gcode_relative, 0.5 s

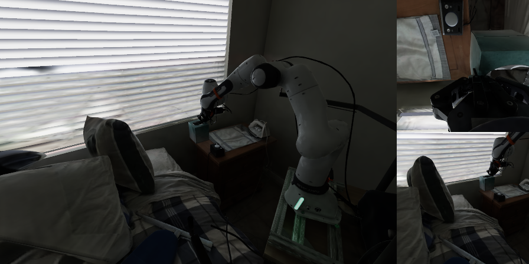R 687 -311 219, 18 -16 -97, 55 83 -3, 3. Camera 98 761 816, 45 -75 -48, -86 -51 0

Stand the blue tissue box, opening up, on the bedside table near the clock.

G91 G1 X-14.9 Y-72.6 Z-5.7 A-0.2 B0.1 C-1.2 S0.0
